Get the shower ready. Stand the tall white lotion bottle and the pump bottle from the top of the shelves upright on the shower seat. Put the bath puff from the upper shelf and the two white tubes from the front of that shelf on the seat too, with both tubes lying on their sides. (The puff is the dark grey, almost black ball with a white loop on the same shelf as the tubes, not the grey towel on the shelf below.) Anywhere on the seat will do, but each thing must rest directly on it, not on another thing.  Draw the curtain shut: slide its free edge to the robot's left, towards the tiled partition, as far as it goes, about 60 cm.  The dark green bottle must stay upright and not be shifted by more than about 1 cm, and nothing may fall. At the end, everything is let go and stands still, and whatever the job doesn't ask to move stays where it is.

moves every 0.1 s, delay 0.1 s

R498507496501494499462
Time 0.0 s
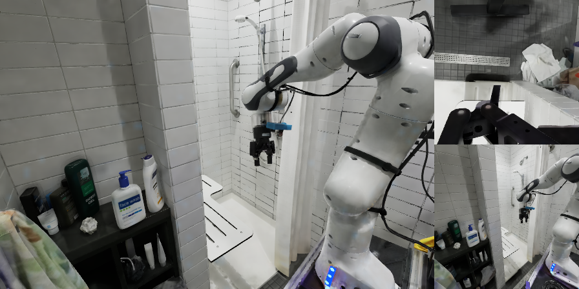C520 R545601455501594466427478436088e594491378

R497515492503488498462
R492528485506477496465
R489538479508469495475
R483548473510461494486
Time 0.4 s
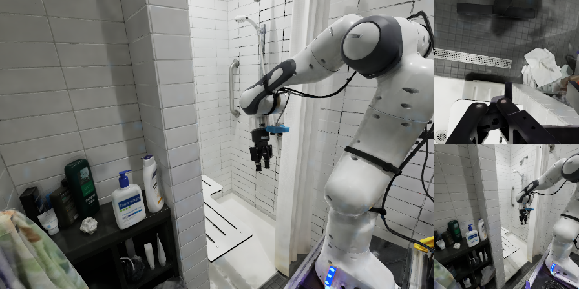C520 R544605452507595469435480426059e593491378

R479553469510456494500
R475555468510454494500
R472556467509453494500
R466554467508452494500
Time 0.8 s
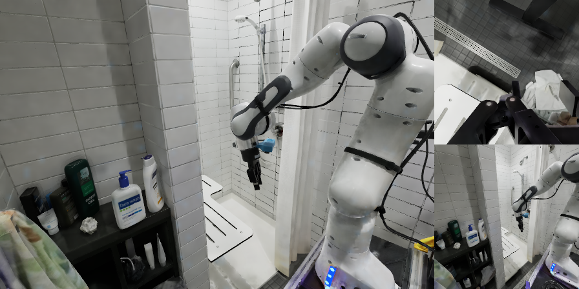C520 R537621443523596484471491405050e589491379

R462554468507452493500
R455552468506453492500
R450551469506454490500
R443549470506456488500
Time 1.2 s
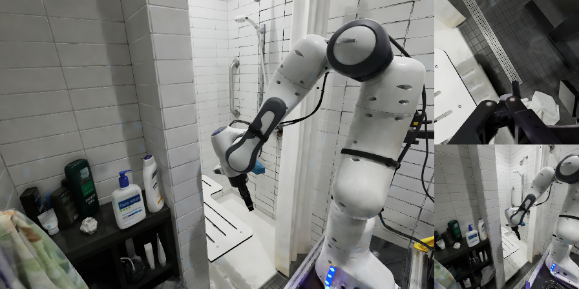C520 R526636432533594506519500402050e578493382

R437547471507458486500
R429544473509460485500
R424542474512462484500
R423538476516463483500
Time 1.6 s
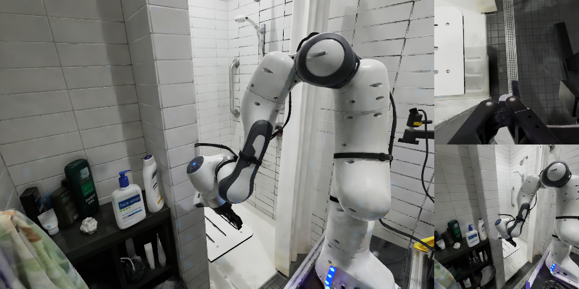C520 R509648421537588529560501420050e559499385

R421534478519464483500
R419529480523465484500
R418524482526466485500
R416518486529466487500
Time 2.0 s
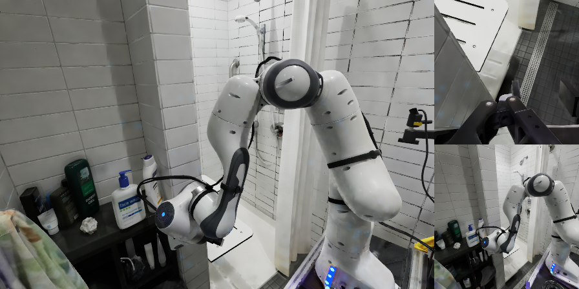C520 R488658412533575558587500450050e537512381

R414514488531467489500
R411508493532467492500
R409503497532467494500
R411497502530469497500
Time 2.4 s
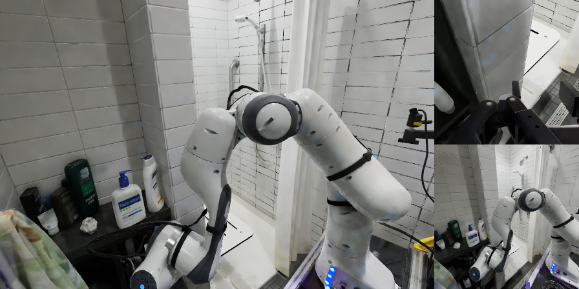C520 R465661407513552585599500485050e522528370

R414492505527472499500
R426489507522477501500
R437488508518481503500
R458489506512489503500
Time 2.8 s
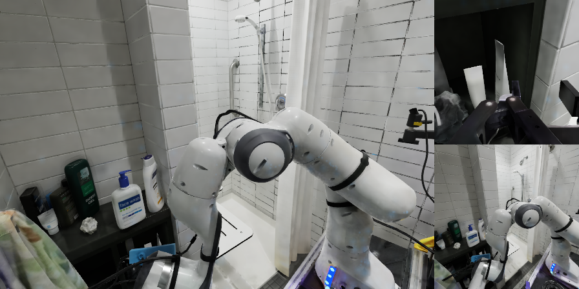C520 R442661407487530595599499514050e516541361

R475491504508494502500
R487493502506497501500
R491493500505498500500
R494493500504499500500
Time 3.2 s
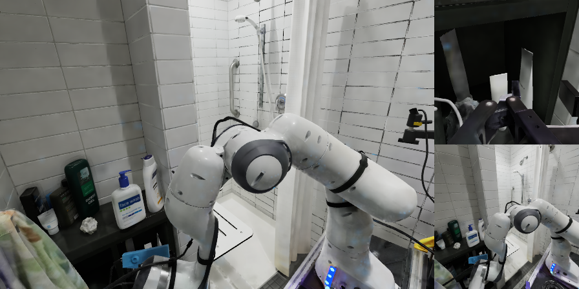C520 R435660408480524595598500521050e515544359

R494494500504499500500
R495495500
R497498501
hold
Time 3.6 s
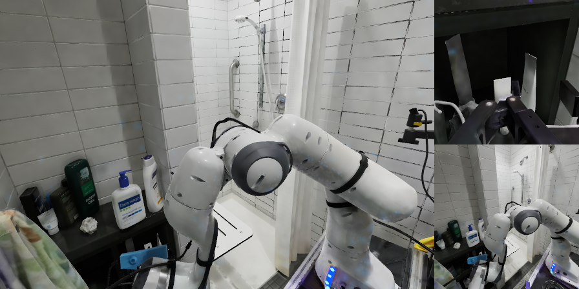C520 R434658408479521595598500522050e515545358

hold
hold
hold
hold
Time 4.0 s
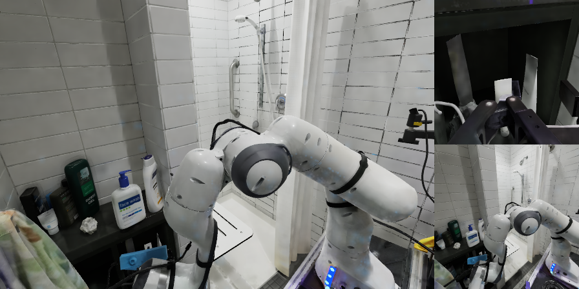C520 R433659408479520596598499522050e514546358

hold
R499502512
R497504524499501500500
R495506536
R493510542
R492512539497501500500
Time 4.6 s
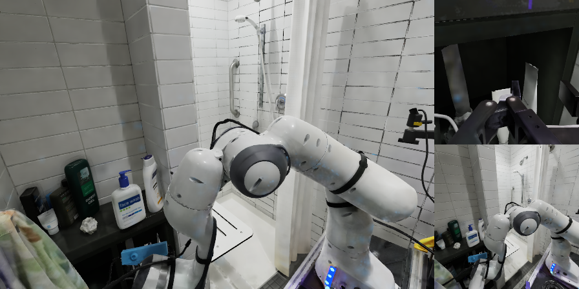C520 R433658414480518596598499521050e514546360

R492513534496501500500
R492512525496500500500
R493511519496500500500
R495510511496500500500
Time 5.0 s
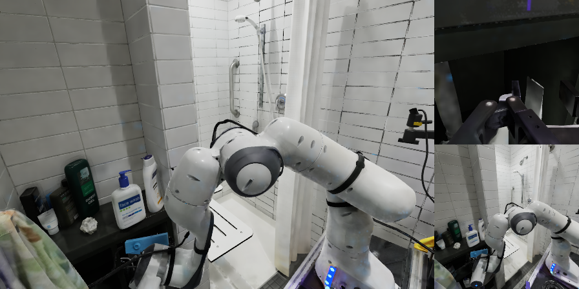C520 R431659425481517597598499520050e513548364

R496509505496499499500
R497508502496499499460
R497507501496499499460
R498507501495499500460
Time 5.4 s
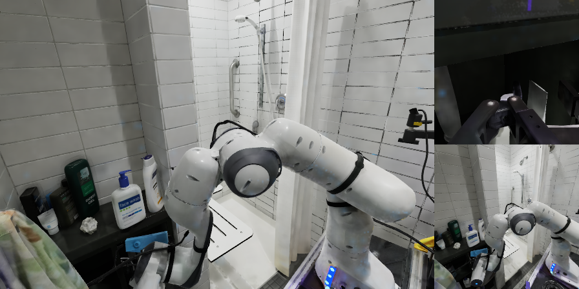C520 R431659426481517597598499520042e512549364

R498507501495500500463
R498507502496500500473
R499507502496500500483
R500506502496500500493
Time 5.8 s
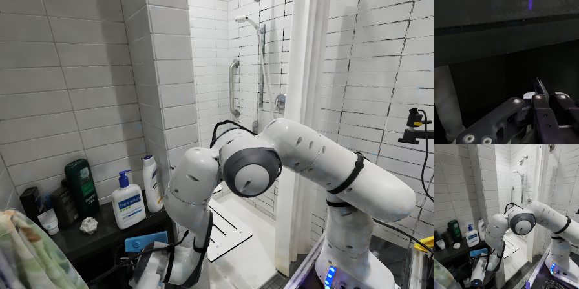C520 R430659426481518596598499520006e512549365

R500506501496500500495
R502501496497500500495
R504496492497500500495
R510493477
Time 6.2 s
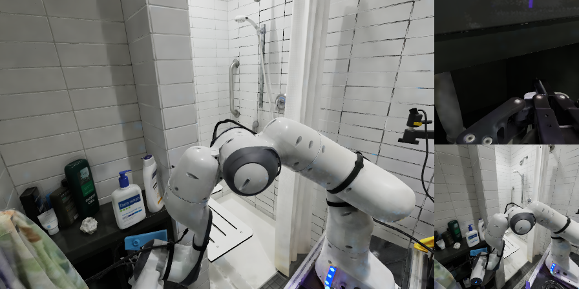C520 R430659427481519596598500520005e512548365

R517489464
R522488455
R527487451
R525487463
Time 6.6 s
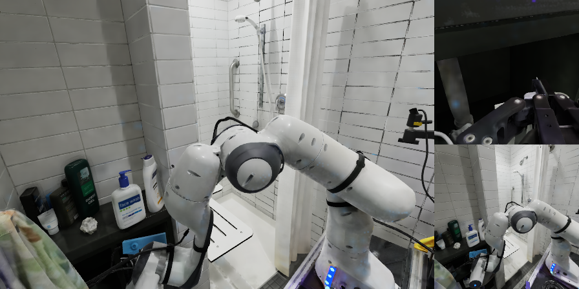C520 R430659419479523595598500522005e513546364

R522487478503502501495
R518485492504503501495
R516484500504504501495
R514483501504504502495
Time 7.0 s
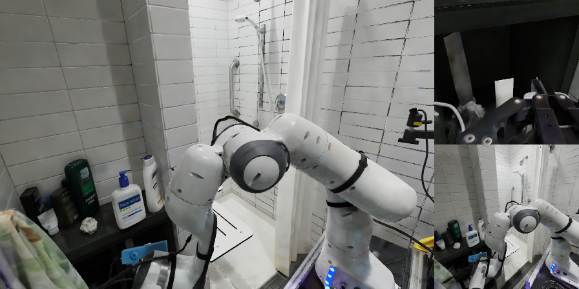C520 R433660412477525594597499523005e514544361

R513482501504504502495
R511485500503503502495
R508489497502502501495
R505494496
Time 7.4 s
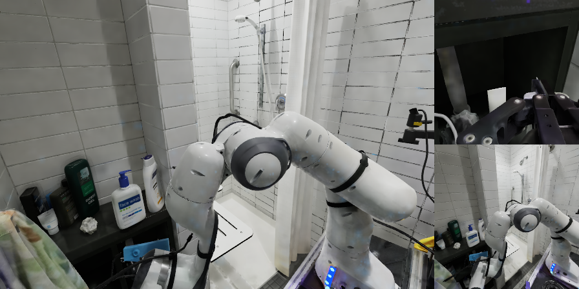C520 R435657413480522595598500520005e515543360

R502498497
hold
R499502501
R498502502
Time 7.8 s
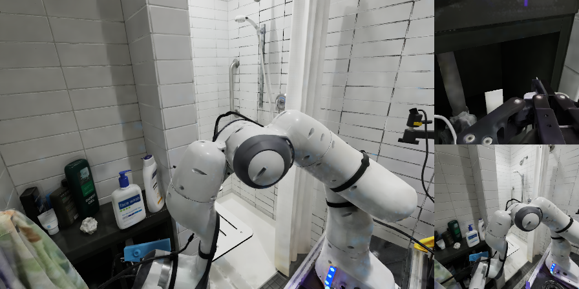C520 R436655412481521596598500520005e516541360

R498502502
R498502502
R498502502
R498502502
R498502502
R498502502
R510500501496503499495
R522498500491506498495
R542494499483510496495
R559489498475513495495
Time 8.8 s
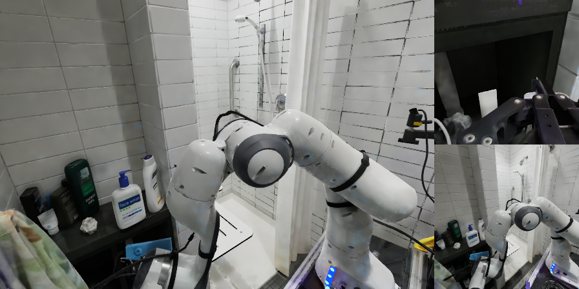C520 R440656413485524596599500515005e517539361

R574484499468516495495
R583479501464517496495
R589478503463518499495
R592478505463519501495
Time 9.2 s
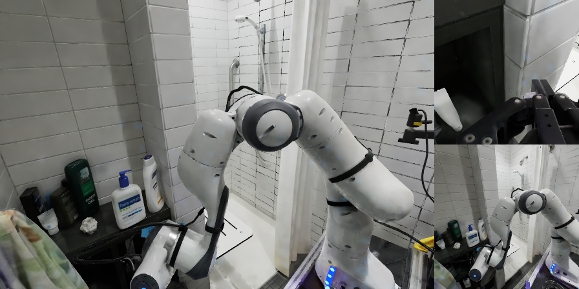C520 R458655414504549587600498496005e525525369

R593481508463520504495
R592484510464521507495
R589487516466523509495
R586490520468524511495
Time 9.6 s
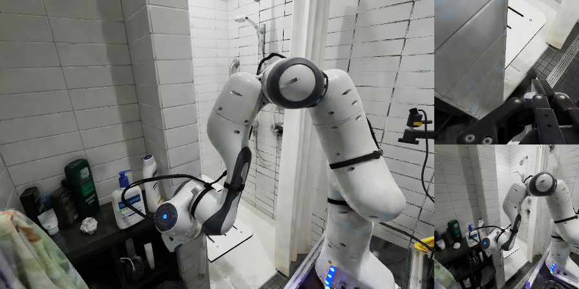C520 R484651419521576561596496472005e542507381

R579494527470525513495
R573498533472525514495
R563503540475526515495
R555508545477526515495
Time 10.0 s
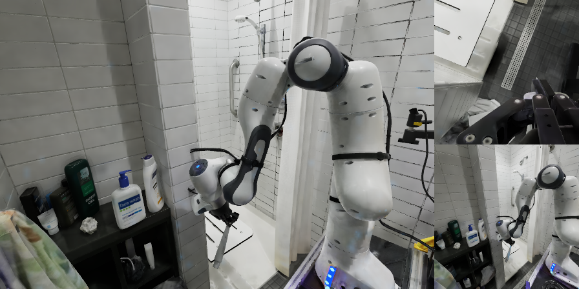C520 R508652429527592527584491446005e559499389

R544514550480526515495
R535519554483526514495
R523528559486527514495
R514537564487528513495
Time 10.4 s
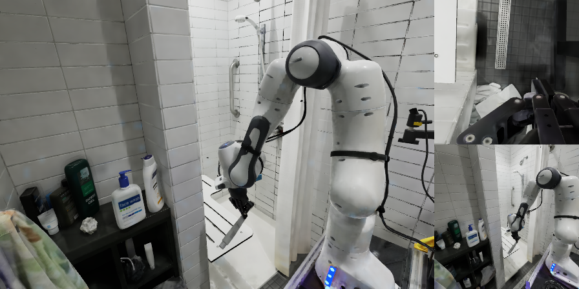C520 R524655444519598498564487424005e565499397

R498548569489530513495
R486557571491531513495
R470566567494532512495
R458571563496532511495
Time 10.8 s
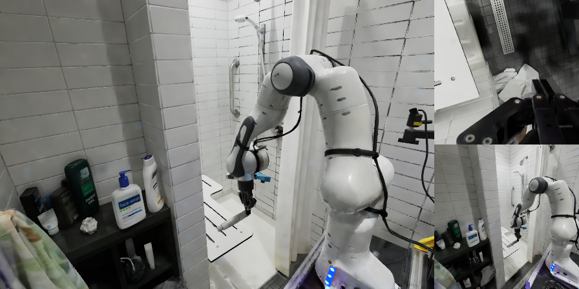C520 R528665462503598482536483408005e562508413

R447574556498531510495
R440575552500531509495
R435575548501531508495
R433574545502531507495
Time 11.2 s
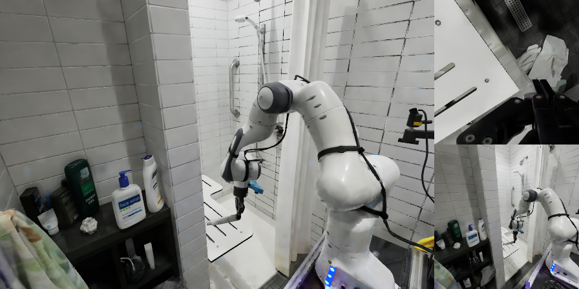C520 R516684476488597480506481402005e557526431

R432574542503530506495
R433574540504529504495
R437574537505526503495
R439574534505524502495
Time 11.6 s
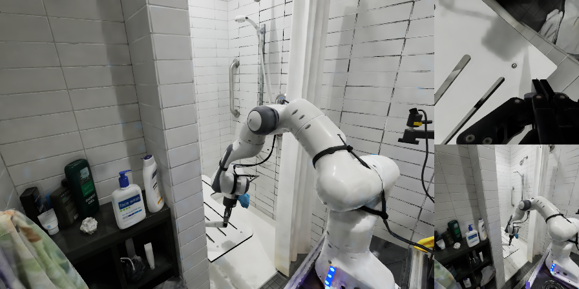C520 R499704485479597485477481405005e549547439

R450568529505519502495
R461562527506515501495
R475553524506510501495
R484545522505506500495
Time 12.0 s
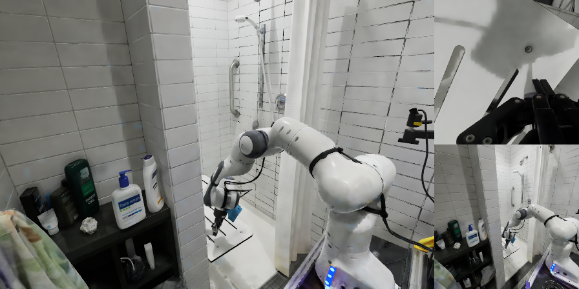C520 R486722489475596491459481411005e542568439

R489536518505503500495
R493530516505502500495
R494524513504501500495
R495519511504500500495
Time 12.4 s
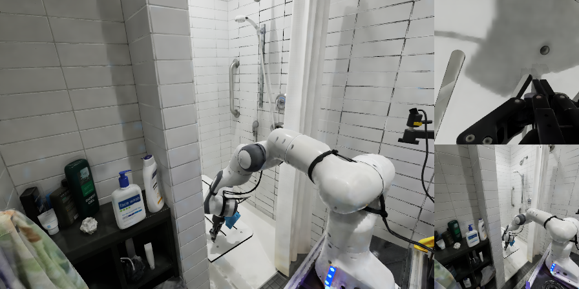C520 R483732492474596493456482412005e541580438

R496513509504499499495
R496509508503499499495
R497505507503499499495
R498505506503499499495
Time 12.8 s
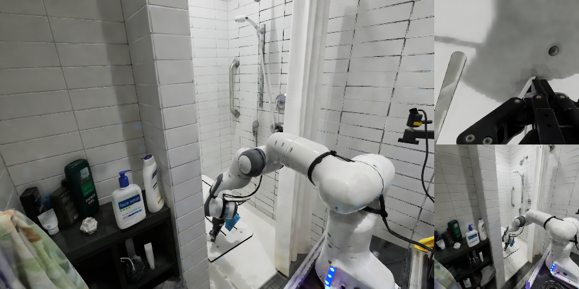C520 R482735493474596494455482412005e541584438

R500504504502499499495
R500504504502499498495
R501504503
R501504502
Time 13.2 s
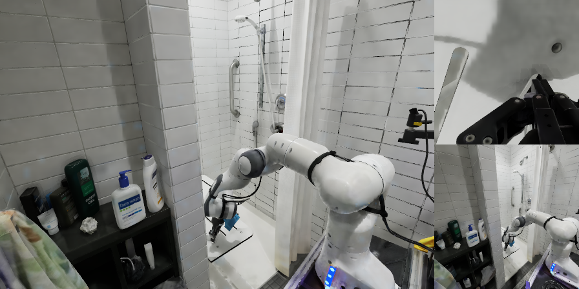C520 R482735494474596495455483412005e541585437

R501504500
R501503500
R502503499
R502503499
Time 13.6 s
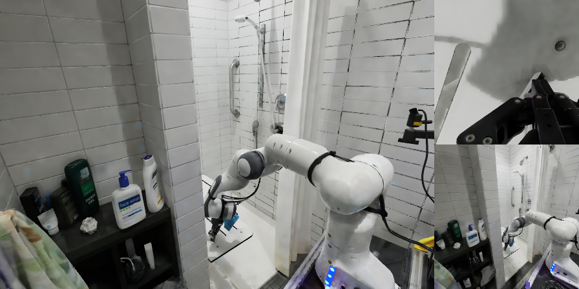C520 R482735494475597496456485412005e540585437

R502503499
R502503499
R502503499
R502502498
R502502498
R502502498500500500535
R502501498500500500535
R502490498500499500534
R501476500500499501524
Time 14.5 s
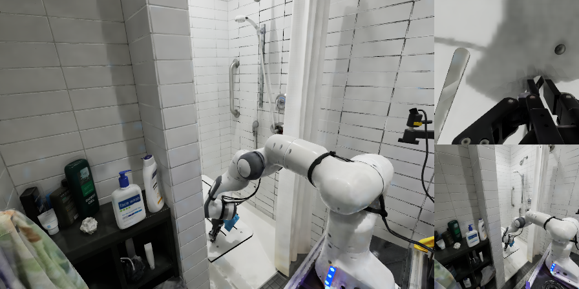C520 R482736494475597496455485412021e540585437

R504453498500497500514
R509433494500494500500
R522415483499486498500
R535405471499479497500
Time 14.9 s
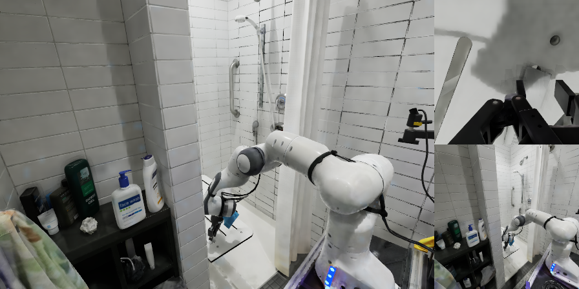C520 R482729495475597496457485411040e540579437

R550403457498472496500
R560405446497468494500
R565408437496464494500
R566410433496462493500
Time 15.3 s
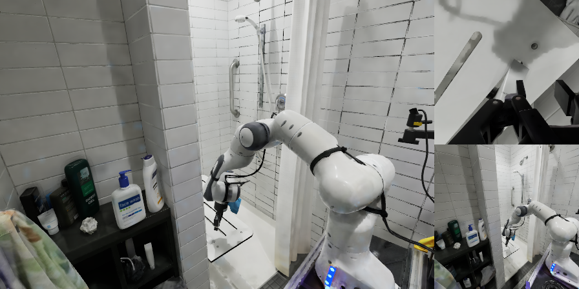C520 R491708490481598492479488403040e543554437

R565412430498461493500
R564413430499460492500
R560414427501459492522
R557415426503458492522
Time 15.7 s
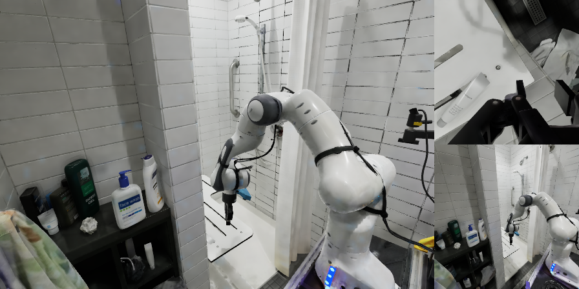C520 R506688475493599486514487402041e549530429

R547416423505458491519
R538418421507458491509
R522425420510460491500
R510433421512462491500
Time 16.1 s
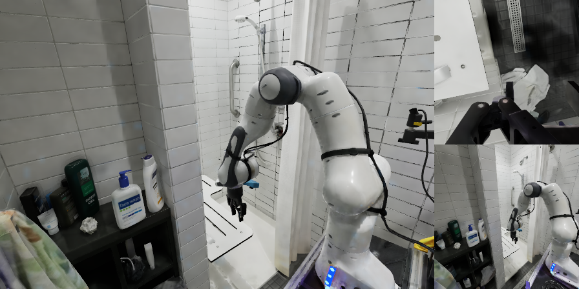C520 R517669459508599492551489415062e555511413

R495447424514465492500
R484458429516468492500
R473472435519469492500
R465482441521470492500
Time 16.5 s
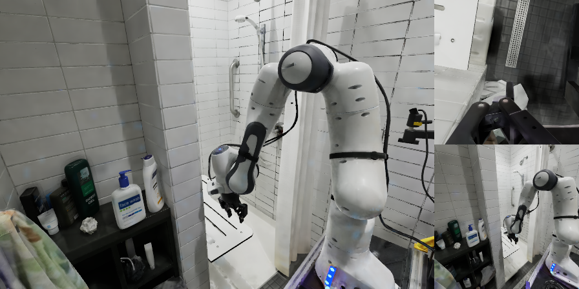C520 R512656439517598512577494437062e559500394

R455493446524470492500
R448501450526470492500
R438510455529470493500
R431518459530470494500
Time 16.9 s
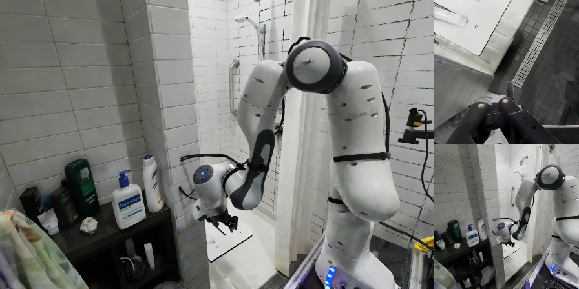C520 R498654423516590541593500463062e554501384

R425525463531470496500
R422529465531470497500
R418531470530471499500
R415531472530471500500
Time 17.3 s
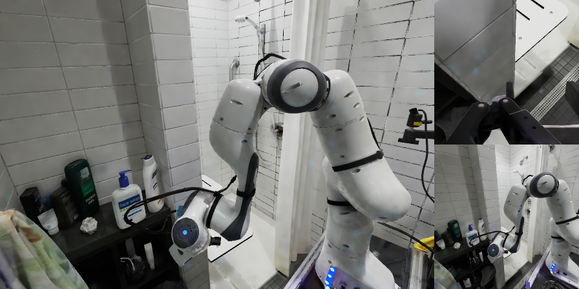C520 R477659411502571570600504493062e537511374

R411529479529472502500
R408527483528473504500
R411522492525475504500
R414519498523477504500
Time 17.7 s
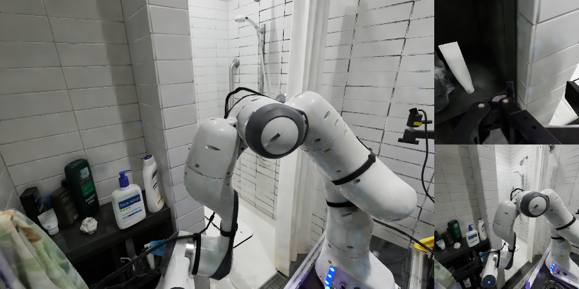C520 R452667405478547585597504523062e522530362

R428514503519481503500
R440510504516485502500
R462506502510490501500
R479502499506495499500
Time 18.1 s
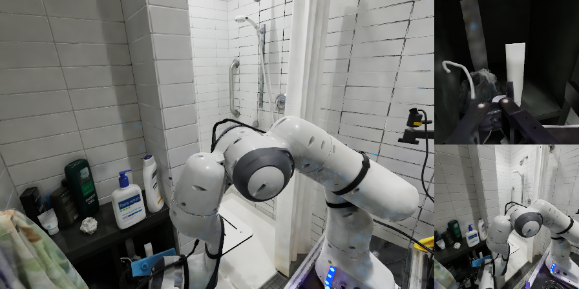C520 R431671406460529587591502541062e515546356

R491500497503497498500
R497497495502498498500
R500496496502498497500
R502497496501499497500
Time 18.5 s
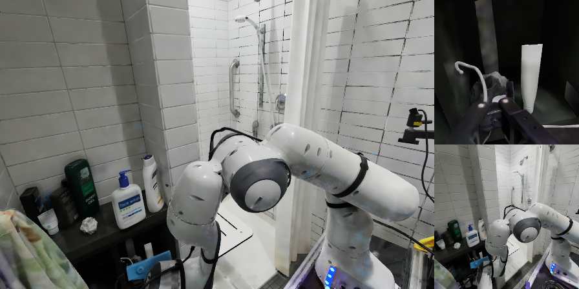C520 R427672407457526587590502544062e513551355

R503498497
R503498498
R504498498
R504498499
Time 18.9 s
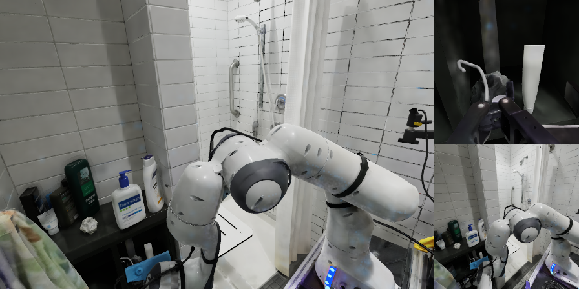C520 R426672406457526586589500545062e513551355

R504498499
R504498499
R503498500
R503498501
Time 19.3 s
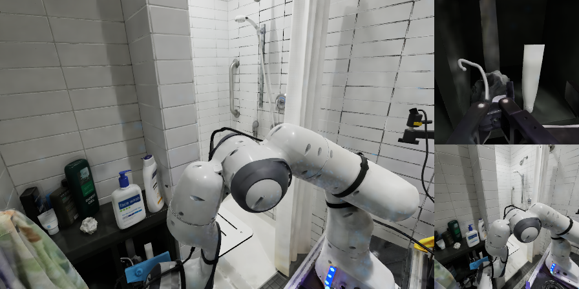C520 R427672406457526586589499545062e514550355

R502499502
R501500502
R501501502
R500502501
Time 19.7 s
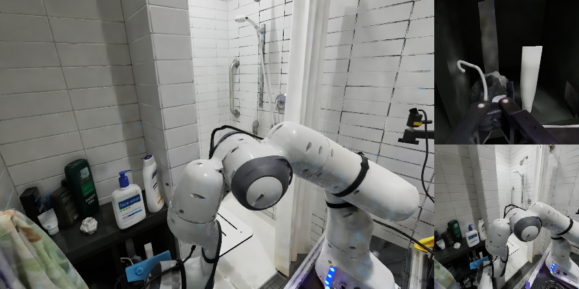C520 R427671406457526586589499545062e514549355

R500502500
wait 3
R495502509
R490503517
R485504528
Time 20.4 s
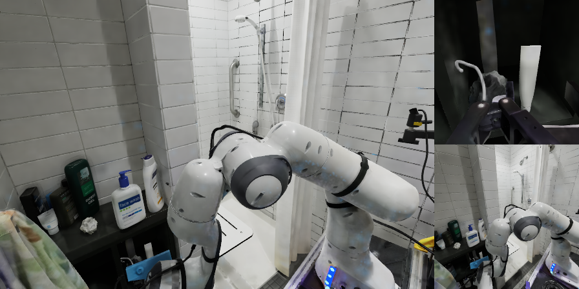C520 R428671407458527587590499544062e514549356

R479506535
R477509534
R477512531
R479513524
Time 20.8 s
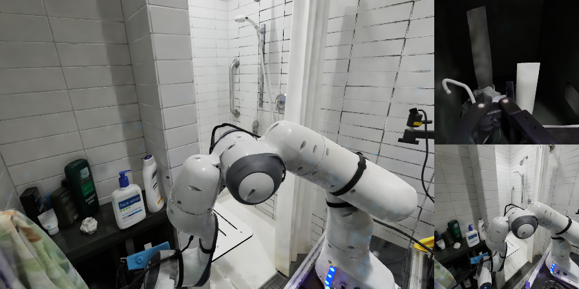C520 R425670416459526587590500543062e513550361

R480513518
R482513513500497500500
R483512510500497500500
R485511506500497500500
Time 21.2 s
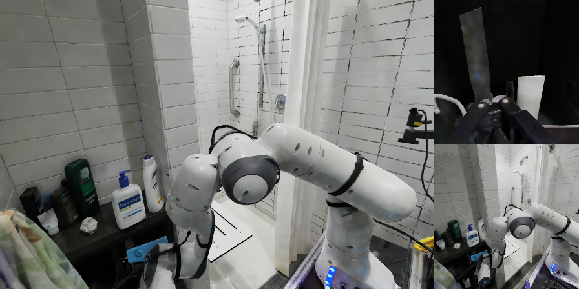C520 R422671422459526587590500543062e511552364

R487510503
R489509501499497500460
R490508500499497499460
R491508501499498499460
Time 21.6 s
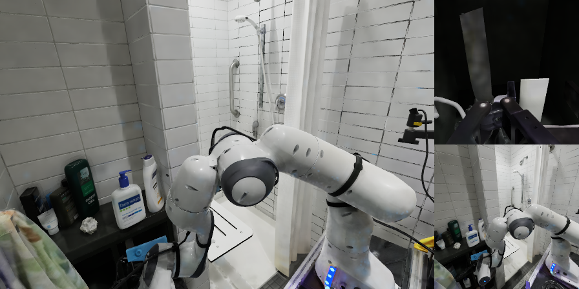C520 R421671423458526587590500543054e511553364

R492507501500498500460
R494505500500499500462
R497503499501499500472
R499503497500499500477
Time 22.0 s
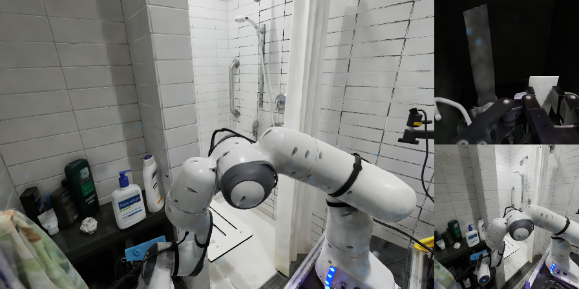C520 R418672424457526587590500544023e511555364

R501503496500499500477
R503499494499500500477
R505496492
R510492485
